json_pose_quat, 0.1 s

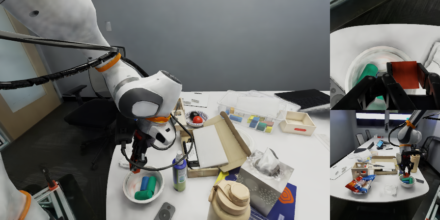R 306 37 133, -36 23 -90, 53 85 1, 40. Camera 134 -337 602, 57 63 -54, 72 -69 -5
{"arm": {"position": [0.306, 0.037, 0.133], "rotation": [0.212, -0.267, -0.938, -0.065], "gripper": 0.040}}

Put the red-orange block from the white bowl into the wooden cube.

{"arm": {"position": [0.305, 0.036, 0.138], "rotation": [0.208, -0.271, -0.938, -0.058], "gripper": 0.000}}
